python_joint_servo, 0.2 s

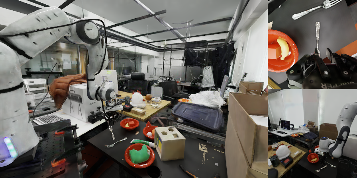R joints 13 48 8 -120 -24 167 -37, 481 218 94, -2 -1 -100, -97 23 1, 32. Camera 169 -561 548, 56 81 -20, 82 -57 0
arm.servo_j([0.221, 0.845, 0.137, -2.096, -0.425, 2.910, -0.639])
arm.gripper.move(0.032)

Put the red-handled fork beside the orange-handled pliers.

arm.servo_j([0.256, 0.961, 0.100, -2.018, -0.433, 2.969, -0.629])
